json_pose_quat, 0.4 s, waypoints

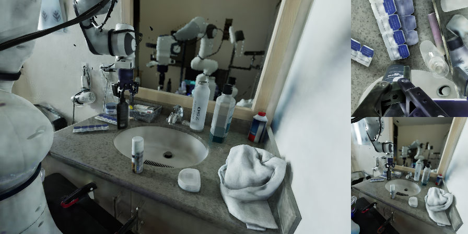R 544 272 112, -1 -1 -100, 99 -14 -1, 63. Camera -43 -355 389, 81 46 -38, 53 -85 10
{"arm": {"position": [0.544, 0.272, 0.112], "rotation": [0.002, 0.755, 0.655, -0.009], "gripper": 0.063}}

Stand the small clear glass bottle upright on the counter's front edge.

{"arm": {"position": [0.552, 0.279, 0.078], "rotation": [0.002, 0.758, 0.653, 0.000]}}
